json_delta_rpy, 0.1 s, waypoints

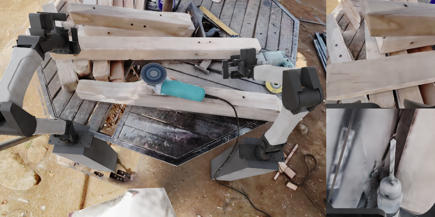R 465 -400 39, 69 -7 -72, 72 19 67, 66. L 339 442 214, 74 2 -67, 1 -100 -1, 74. Camera -214 6 901, 41 2 -91, 7 -100 1

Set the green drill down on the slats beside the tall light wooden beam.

{"right": {"position": {"x": 4.5, "y": -2.2, "z": 13.8}, "rotation": {"roll": 0.5, "pitch": -2.3, "yaw": -0.6}}, "left": {"position": {"x": -0.2, "y": -0.1, "z": -0.5}, "rotation": {"roll": 0.0, "pitch": 0.1, "yaw": 0.0}}}
